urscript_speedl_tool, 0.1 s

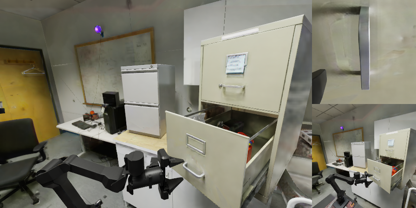R 81 382 433, 97 3 24, 3 -100 1, 81. Camera 614, -1 24 97, 100 5 0

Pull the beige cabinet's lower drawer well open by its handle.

speedl(in_tool([-0.005, 0.070, -0.086, 0.00, 0.00, 0.00]), a=5)
rq_move(1)
